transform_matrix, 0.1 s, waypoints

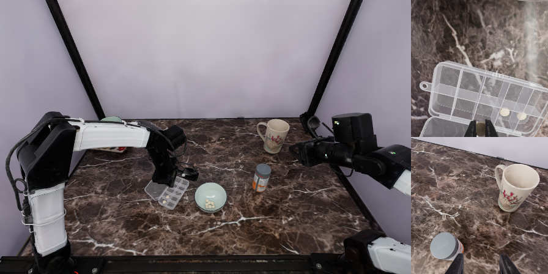R 278 -291 218, 76 31 -57, 37 -93 -1, 37. L 268 131 49, 0 -12 -99, -99 15 -2, 10. Camera -176 -1 655, 76 0 -65, 0 -100 -1
right matrix: 0.532 0.366 0.764 0.278 0.201 -0.931 0.306 -0.291 0.823 -0.009 -0.568 0.218; gripper: 0.037
left matrix: -0.150 -0.989 0.001 0.268 -0.981 0.149 -0.121 0.131 0.119 -0.019 -0.993 0.049; gripper: 0.010

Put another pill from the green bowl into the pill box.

right matrix: 0.530 0.366 0.765 0.278 0.201 -0.931 0.305 -0.291 0.824 -0.008 -0.567 0.218; gripper: 0.036
left matrix: -0.154 -0.988 -0.023 0.265 -0.982 0.155 -0.110 0.132 0.112 0.005 -0.994 0.041; gripper: 0.007
